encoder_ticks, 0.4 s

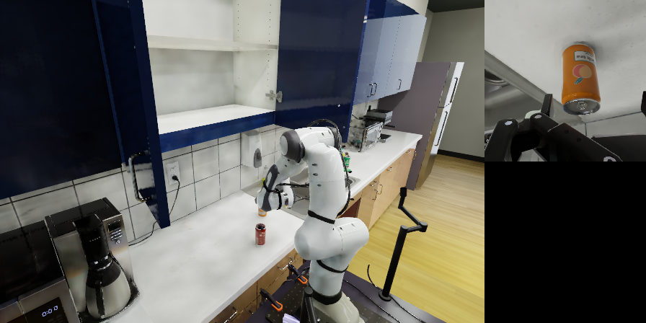R joints -28 19 -3 -141 -1 197 -2, 527 -320 129, 50 -31 -80, 50 86 -2, 88. Camera -258 683 888, 65 -67 -37, -72 -70 0
1728,2267,2010,439,2033,4292,2027,88

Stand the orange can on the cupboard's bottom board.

1706,2316,2019,477,2035,4335,2041,88
